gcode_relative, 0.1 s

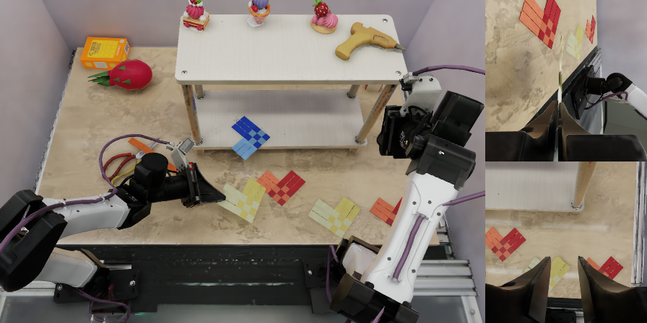R 225 -375 293, 76 0 -65, -1 -100 0, 32. L 186 -4 109, 26 -89 -38, -17 -43 89, 2. Camera -159 -32 956, 46 -4 -89, -6 -100 1

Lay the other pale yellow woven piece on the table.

T1 G91 G1 X0.0 Y0.0 Z0.0 A0.0 B0.0 C0.0 S31.2
T2 G91 G1 X0.2 Y0.5 Z-6.7 A0.4 B0.4 C-1.1 S0.0
